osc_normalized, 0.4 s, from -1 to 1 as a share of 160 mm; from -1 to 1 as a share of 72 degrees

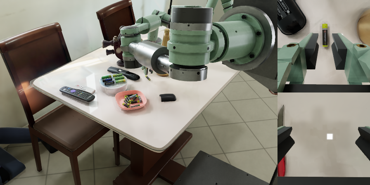R 401 -445 116, 26 1 -96, 1 -100 -1, 75. L 494 -127 54, 20 -18 -96, -48 -87 6, 19. Camera -232 934 777, 50 -67 -55, -80 -60 0

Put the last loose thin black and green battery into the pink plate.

[0.000, 0.000, 0.000, 0.000, 0.000, 0.000, -1.00, 0.017, 0.008, -0.022, -0.003, 0.000, -0.001, 0.47]
